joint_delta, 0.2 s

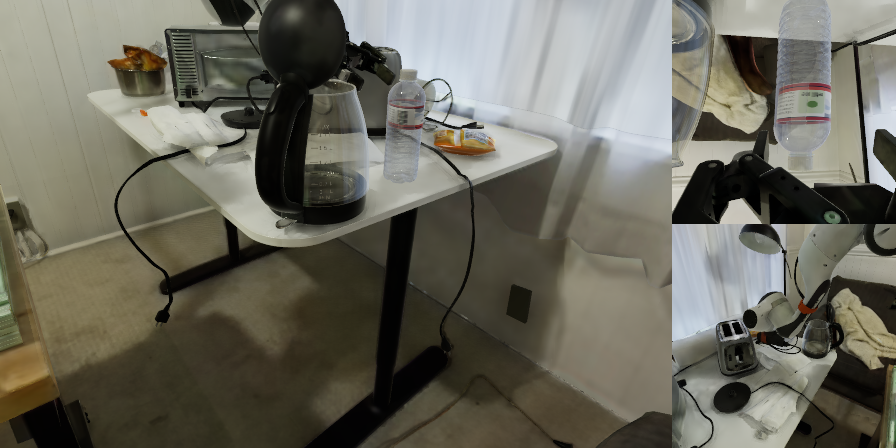R joints 18 34 -12 -108 -68 115 138, 634 -129 156, 13 -89 -44, 99 14 0, 84. Camera 117 -645 273, 57 67 -47, 77 -63 3

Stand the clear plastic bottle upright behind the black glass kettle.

R516467505485512478488501
